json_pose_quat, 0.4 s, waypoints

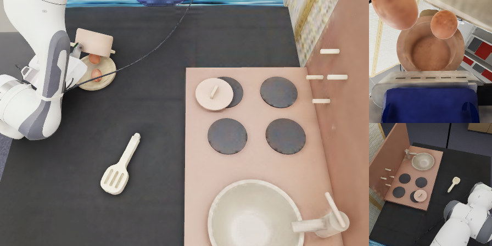R 366 -219 106, -83 52 19, -55 -74 -38, 39. Camera 944 103 758, -46 -2 -89, -1 100 -2
{"arm": {"position": [0.366, -0.219, 0.106], "rotation": [0.356, -0.636, 0.053, 0.683], "gripper": 0.039}}

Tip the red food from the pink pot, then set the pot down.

{"arm": {"position": [0.366, -0.219, 0.104], "rotation": [0.352, -0.635, 0.056, 0.686], "gripper": 0.000}}
